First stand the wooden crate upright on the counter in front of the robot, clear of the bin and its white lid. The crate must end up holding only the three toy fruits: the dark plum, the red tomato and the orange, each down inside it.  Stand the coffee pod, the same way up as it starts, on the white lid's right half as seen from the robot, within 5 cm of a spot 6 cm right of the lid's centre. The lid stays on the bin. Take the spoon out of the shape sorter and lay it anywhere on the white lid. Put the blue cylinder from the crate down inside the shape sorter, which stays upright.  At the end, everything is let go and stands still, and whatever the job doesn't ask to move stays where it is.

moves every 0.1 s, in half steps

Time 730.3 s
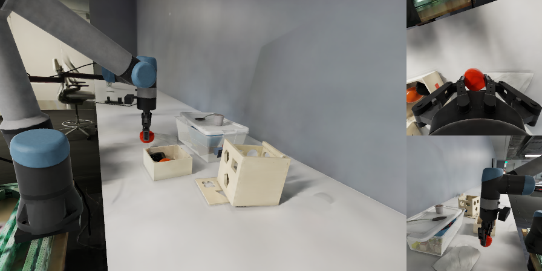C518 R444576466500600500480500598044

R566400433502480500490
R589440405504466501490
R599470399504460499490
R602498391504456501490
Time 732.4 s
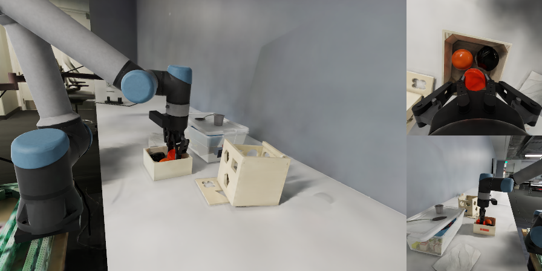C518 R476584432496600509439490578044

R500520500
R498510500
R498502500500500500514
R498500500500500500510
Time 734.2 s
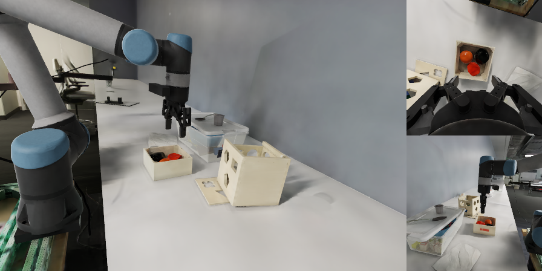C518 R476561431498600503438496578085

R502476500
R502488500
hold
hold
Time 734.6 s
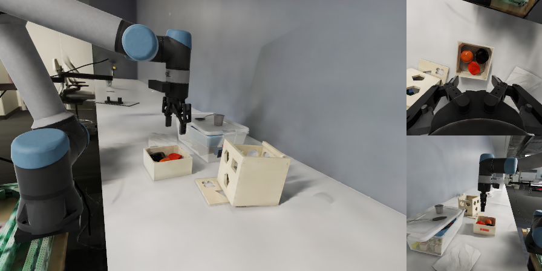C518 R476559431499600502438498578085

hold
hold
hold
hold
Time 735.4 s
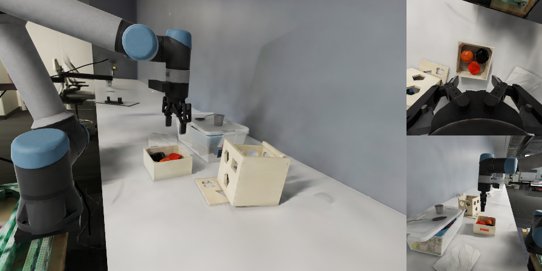C518 R476559431499600502438498578085

hold
hold
hold
hold
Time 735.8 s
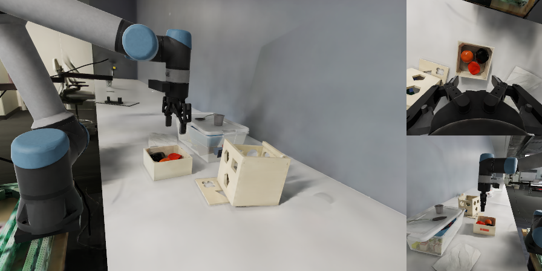C518 R476559431499600502438498578085

done
